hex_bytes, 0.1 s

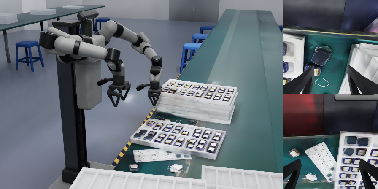R -108 589 1518, 0 100 -1, 35 1 94, 89. L 78 728 1858, 2 100 2, 20 -2 98, 50. Camera 828, 0 34 94, 100 0 0

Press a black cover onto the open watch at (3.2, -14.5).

80080080080080080002A7C77F783D8088088D16DA
